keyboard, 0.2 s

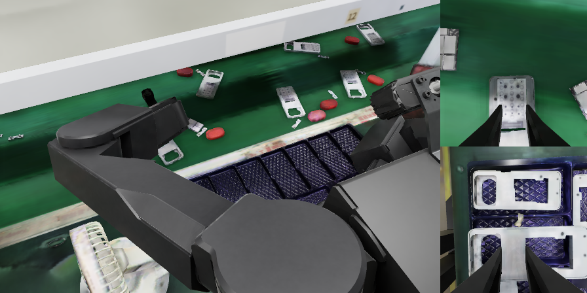R 139 684 235, -36 92 -18, -38 3 92, 26. L -176 705 639, -28 85 45, 85 -1 53, 27. Camera 747, 0 77 64, 100 0 0

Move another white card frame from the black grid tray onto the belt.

R> a2 r18 w23 k1 x5 L> a4 r8 s1 i1 z32
